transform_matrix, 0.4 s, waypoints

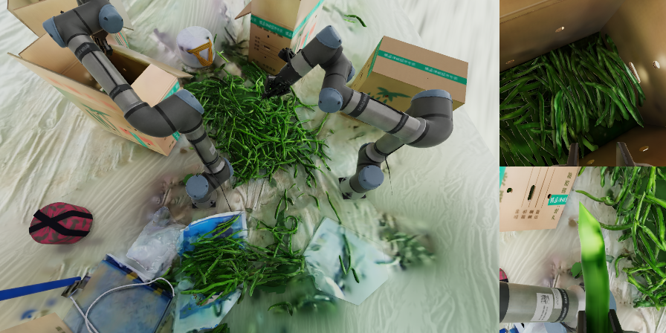R 290 107 527, -6 61 -79, 8 -78 -62, 18. L 560 823 526, 4 36 -93, 78 58 25, 32. Camera -295 231 1208, 37 -5 -93, -6 -100 3
right matrix: 0.995 0.081 -0.063 0.290 0.103 -0.783 0.613 0.107 0.001 -0.616 -0.787 0.527; gripper: 0.018
left matrix: -0.628 0.777 0.037 0.560 0.734 0.577 0.359 0.823 0.257 0.252 -0.933 0.526; gripper: 0.032

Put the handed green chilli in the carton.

right matrix: 0.995 0.082 -0.063 0.290 0.103 -0.782 0.614 0.107 0.001 -0.617 -0.787 0.526
left matrix: -0.253 0.958 0.138 0.550 0.963 0.235 0.134 0.669 0.096 0.167 -0.981 0.529
